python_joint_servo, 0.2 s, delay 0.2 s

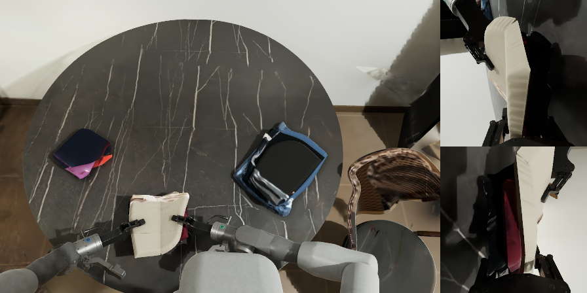R joints 43 21 -95 -81 -44 1 -7, 345 181 61, 27 90 -34, 10 33 94, 43. L joints -25 80 86 -84 49 -22 49, 321 304 67, 55 -77 -34, -21 26 -94, 33. Camera 19 34 1240, 47 2 -88, 8 -100 2
right.servo_j([0.754, 0.366, -1.663, -1.406, -0.761, 0.009, -0.114])
right.gripper.move(0.043)
left.servo_j([-0.435, 1.395, 1.505, -1.460, 0.864, -0.380, 0.854])
left.gripper.move(0.033)

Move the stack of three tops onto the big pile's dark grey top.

right.servo_j([0.746, 0.381, -1.660, -1.407, -0.761, -0.002, -0.146])
right.gripper.move(0.034)
left.servo_j([-0.422, 1.383, 1.509, -1.442, 0.884, -0.329, 0.897])
left.gripper.move(0.027)
